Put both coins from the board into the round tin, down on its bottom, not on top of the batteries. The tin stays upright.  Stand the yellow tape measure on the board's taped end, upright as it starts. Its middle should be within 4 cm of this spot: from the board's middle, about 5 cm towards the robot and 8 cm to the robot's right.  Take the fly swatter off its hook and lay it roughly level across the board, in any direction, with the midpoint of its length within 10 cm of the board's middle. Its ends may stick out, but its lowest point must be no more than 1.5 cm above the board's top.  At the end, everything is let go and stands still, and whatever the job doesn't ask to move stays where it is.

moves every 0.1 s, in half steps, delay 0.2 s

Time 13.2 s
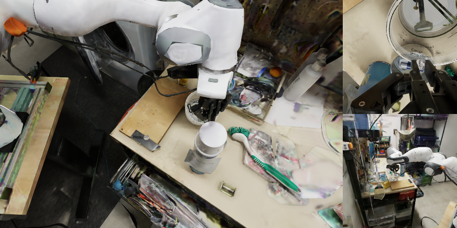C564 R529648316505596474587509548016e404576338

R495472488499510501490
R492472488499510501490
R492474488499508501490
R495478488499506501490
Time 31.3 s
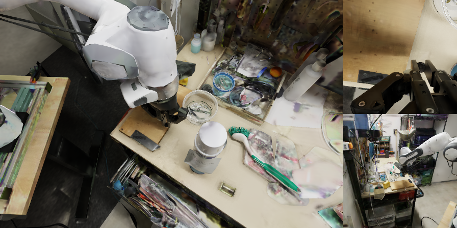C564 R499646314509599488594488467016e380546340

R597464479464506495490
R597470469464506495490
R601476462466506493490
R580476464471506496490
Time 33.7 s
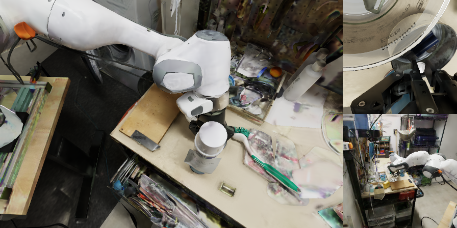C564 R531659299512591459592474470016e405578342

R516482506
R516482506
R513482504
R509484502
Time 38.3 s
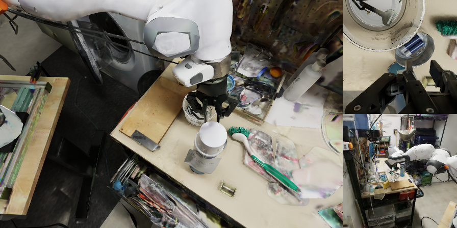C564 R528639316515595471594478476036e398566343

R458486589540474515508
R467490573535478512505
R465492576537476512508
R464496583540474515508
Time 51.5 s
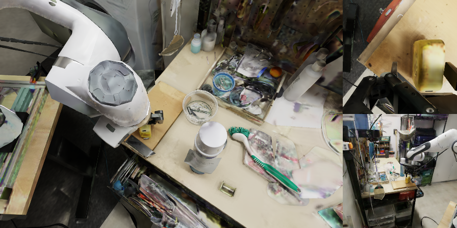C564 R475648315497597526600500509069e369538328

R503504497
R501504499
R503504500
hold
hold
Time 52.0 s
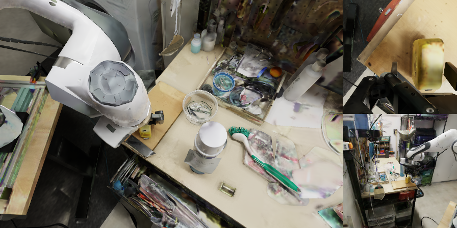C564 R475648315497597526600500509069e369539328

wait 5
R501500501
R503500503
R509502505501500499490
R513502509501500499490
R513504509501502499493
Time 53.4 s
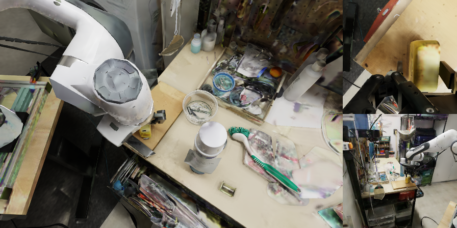C564 R477649316497597525600500510046e371539328

R504502504501502499462
R504502504501502499466
R504502504501502499466
R504502504501500499466
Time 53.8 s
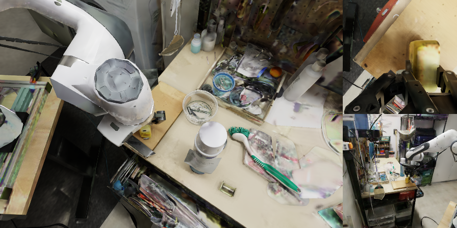C564 R477649316497597525600500509034e371539328

R504502504
R504502504
R504502501
R504502501
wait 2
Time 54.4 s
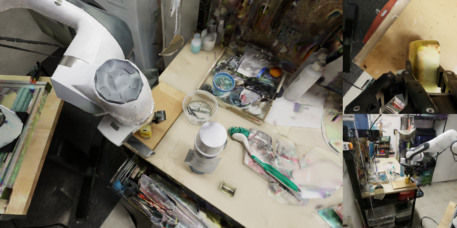C564 R477649316498597526600500508034e371539328

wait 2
R501492499
R500484500
R494478492
R485474484
R475476475
R467476468
R463476467
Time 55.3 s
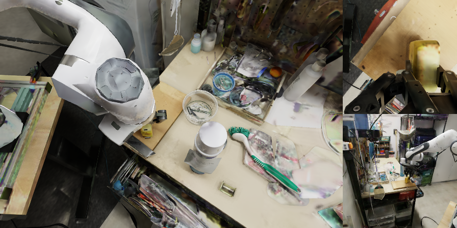C564 R478649316498597526600500508034e371539328

R462476474
R461482481
R461488487
R464490489
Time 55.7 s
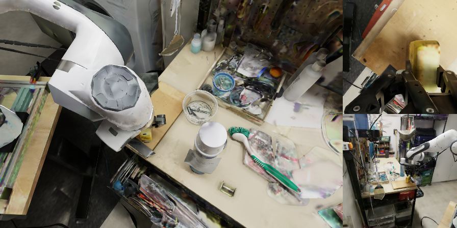C564 R477649313499597526600499508034e371539327

R465494491
R468498490
R468502490
R468502490
R468502490
R468502490
R468502490
R468502490499500501536
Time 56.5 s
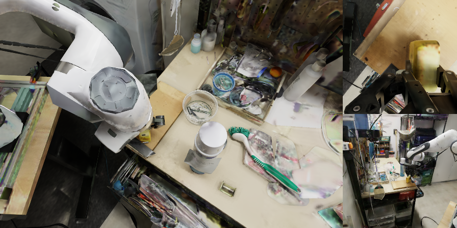C564 R477649312499597526600499508034e370539327

R471502493500500503536
R478502494500498503536
R491498498499498501528
R503492500497498500519
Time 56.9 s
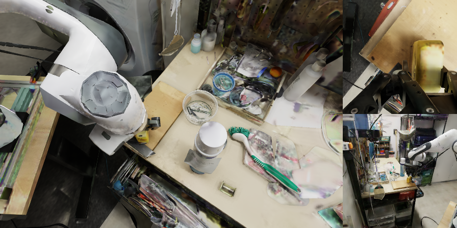C564 R472650311498596527600500508050e368538327

R508490500499500499510
R511490502
R510492504
R509496502
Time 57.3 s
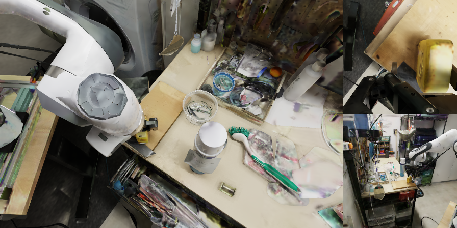C564 R472650311498596526600500509070e368538327

R509498502
R509500502
R506500503
R504502501
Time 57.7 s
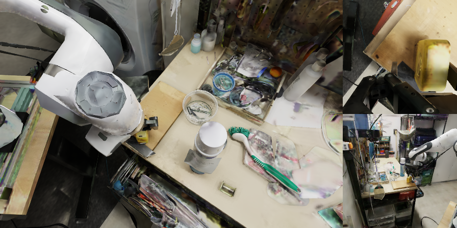C564 R472649311498596526600499509070e367537327

R504504501
R503504500
R503504500
R501504499
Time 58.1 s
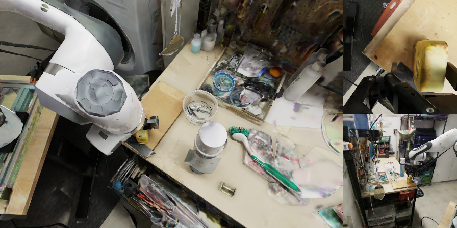C564 R473649311499597526600499509070e367537327

R501504499
hold
hold
hold
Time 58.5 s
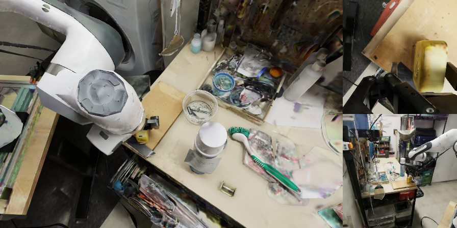C564 R473649311498597526600499509070e368538327

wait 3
R502498491
R509498484
R513498461
R516498437
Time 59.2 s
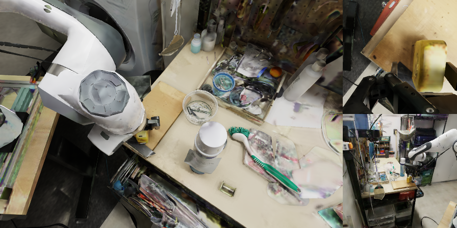C564 R473649311498597526600500509070e369538326

R510502423500504500500
R501506418501508501500
R488514438503520500500
R478518462507532498500
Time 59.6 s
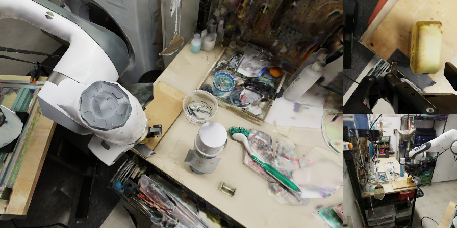C564 R475649302499597525600500505070e370539325

R472520483508542497500
R468524493508550494500
R462522498508554494500
R456518501507556493500
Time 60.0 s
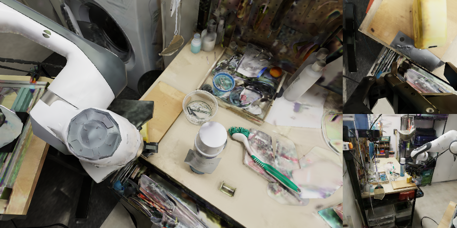C564 R472652296501596527599502488070e370539323

R452514503508556491500
R451512504508556491500
R454516507508548491500
R459522509507542493500
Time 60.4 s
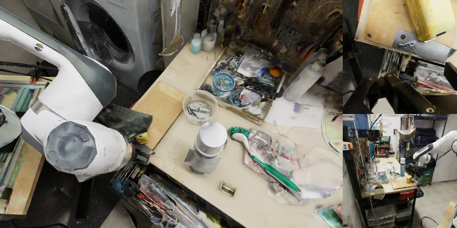C564 R468656294509596527593502462070e367538323

R472528513504528493500
R484534515503518494500
R494526522503510494500
R503518524500506494500
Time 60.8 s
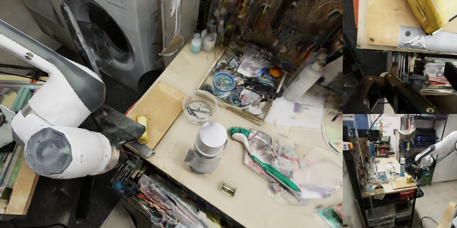C564 R464661295514595528586502449070e365536323

R511512523500504494500
R514508523500504494500
R513506522500506494500
R514504518500506494500
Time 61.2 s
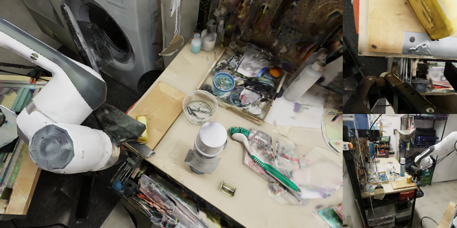C564 R465662298514595528586502448070e365536324

R514504515500504494500
R512506516
R517506520
R518506524
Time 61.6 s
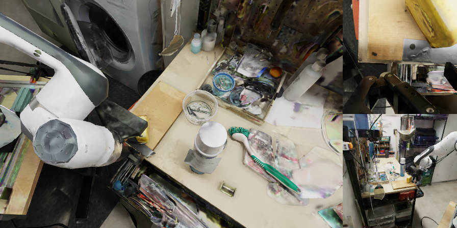C564 R466662299515595528585502448070e365537325

R517506523
R514506520
R509508516
R508510512
R506510511
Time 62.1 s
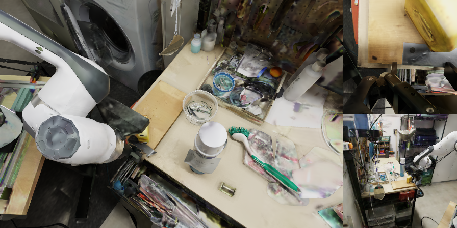C564 R468662301516595528585501448070e365537325

R506510511
R505510510
R503510508
R503510508
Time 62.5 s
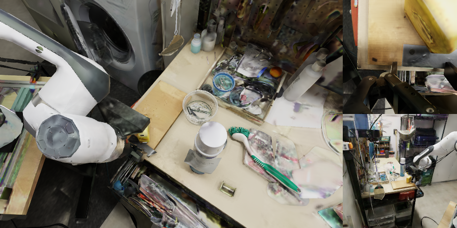C564 R468662301516595528585501447070e365537325

R500510506
R499512504
R499512504
R497510500
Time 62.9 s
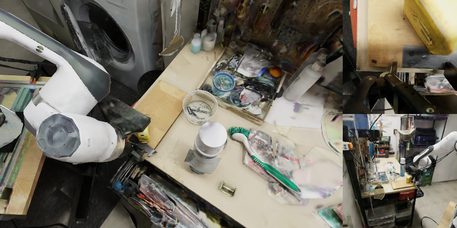C564 R469662302517595528585501447070e365537325

R494510497
R489506488
R482504478
R477506472
R473508465
R476516467
R480524474
R485520481
R489514485
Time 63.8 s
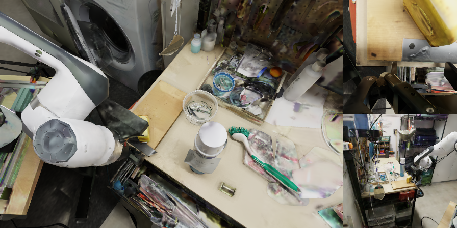C564 R467663299516595528584501446070e366537325

R492504488
R494498492
R497494497
R499494507
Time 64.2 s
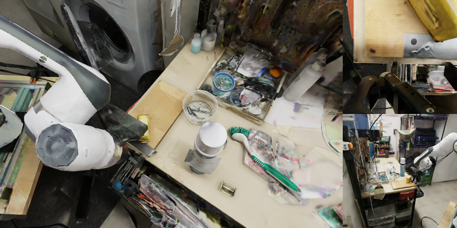C564 R466666298516595528584501446070e367537324

R504494514
R505494521
R505494518
R507494519
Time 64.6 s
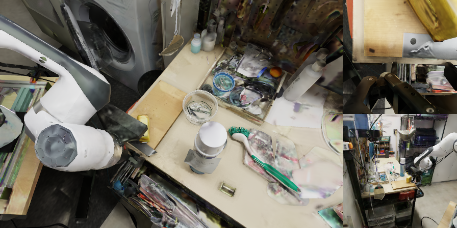C564 R467666299517595528585501447070e367537324

R507494519
R507494519
R510494525
R512494529
R510494531
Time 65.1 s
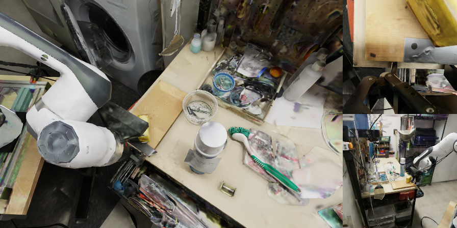C564 R467665300517595527585500447070e367537325

R509494529
R507494525
R505494521
R504494520
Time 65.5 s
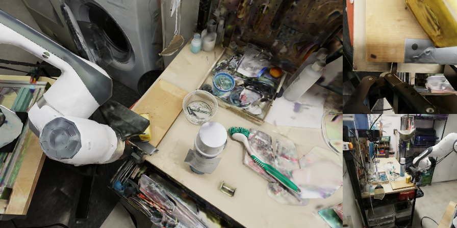C564 R468665302517595527585500447070e367537325

R504494520
R502494518
R502494515
R500494508
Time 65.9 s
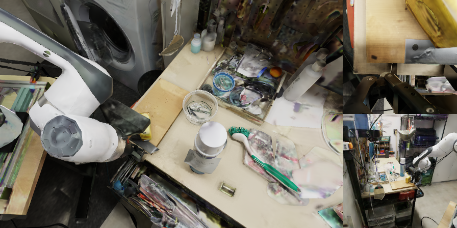C564 R469665303517595527585500447070e367537326

R499494501
R499494499
R497496497
R497496497
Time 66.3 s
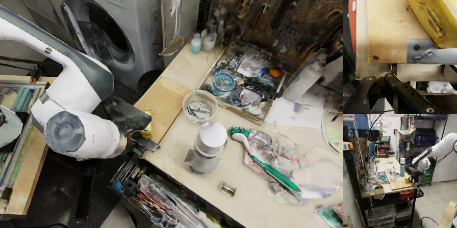C564 R469665304517595527585500447070e367537326

R497496497
R497496497
R497496497
R497496497
R497498497
R496500496
R496502496
R496502496
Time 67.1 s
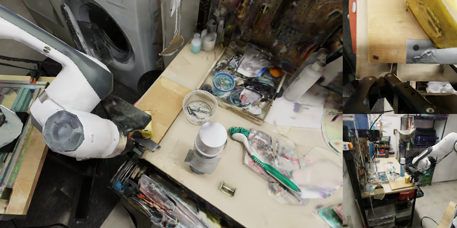C564 R469664305518594528585500447070e367537326

R496502496
R496502496
R497502497
R497502497
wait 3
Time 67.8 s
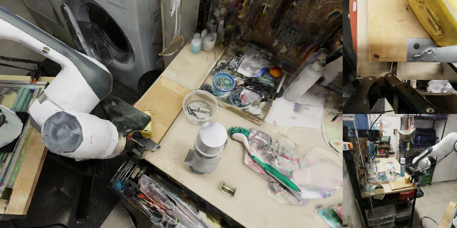C564 R468665304517594528584500446070e366537326

hold
R497490495
R492480488
R486450477496496499500
R481422467490490496500
R477392466480482490487
R476372470474474484487
R477370490469468480484
